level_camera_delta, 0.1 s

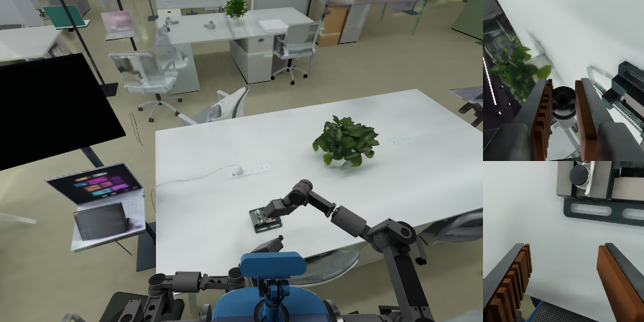R 132 980 506, -39 92 1, 87 37 32, 34. L 174 1009 413, 68 38 62, -54 84 8, 12. Camera 1137, 0 75 67, 100 0 0

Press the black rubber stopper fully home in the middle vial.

R509488489491500507499 L496490500513505507496
